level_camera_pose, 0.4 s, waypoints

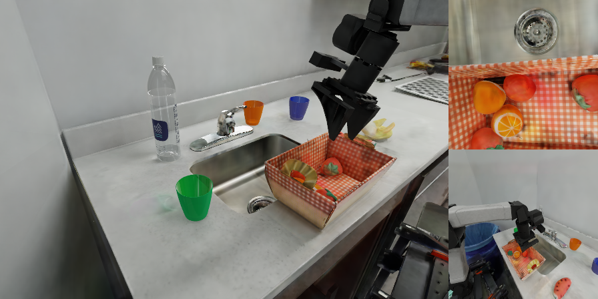R 260 253 499, -32 95 5, 82 25 52, 71. Camera 418, 0 50 86, 100 -1 0
R565563375468595505582525552071

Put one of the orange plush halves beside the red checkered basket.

R563562369468594506585526547070
